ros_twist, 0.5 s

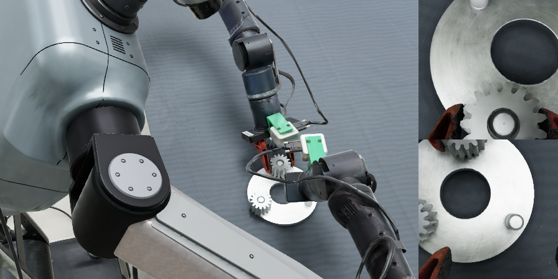R 332 -111 91, 9 41 -91, 98 -21 0, 57. L 324 2 24, 7 -65 -76, -99 -10 0, 42. Camera -2 -611 1049, 17 56 -81, 96 -28 0

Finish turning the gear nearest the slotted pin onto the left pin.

right_twist: {linear: {x: 0.000, y: 0.000, z: 0.000}, angular: {x: 0.00, y: 0.00, z: 0.00}}
right_gripper: {position: 0.058}
left_twist: {linear: {x: 0.003, y: -0.001, z: 0.006}, angular: {x: -0.01, y: 0.00, z: -0.01}}
left_gripper: {position: 0.058}
